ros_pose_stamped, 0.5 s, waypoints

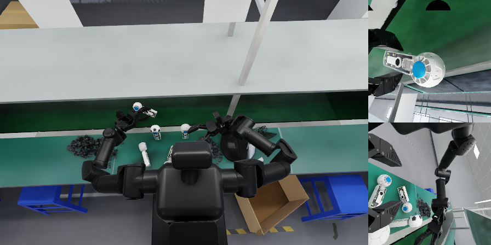R 295 -17 229, -32 92 -23, 93 27 -23, 81. L 556 270 108, 60 -57 -56, 50 -28 82, 52. Camera -144 21 1290, 46 -1 -89, -2 -100 -1
right_pose: {position: {x: 0.2952, y: -0.0171, z: 0.2293}, orientation: {x: -0.527, y: -0.581, z: -0.294, w: 0.546}}
right_gripper: {position: 0.0810}
left_pose: {position: {x: 0.5556, y: 0.2696, z: 0.1076}, orientation: {x: 0.783, y: 0.405, z: 0.154, w: 0.446}}
left_gripper: {position: 0.0516}

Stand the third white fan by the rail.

right_pose: {position: {x: 0.2957, y: -0.0177, z: 0.2297}, orientation: {x: -0.528, y: -0.580, z: -0.295, w: 0.546}}
right_gripper: {position: 0.0816}
left_pose: {position: {x: 0.4440, y: 0.3054, z: 0.0953}, orientation: {x: 0.854, y: 0.249, z: 0.365, w: 0.273}}
left_gripper: {position: 0.0104}
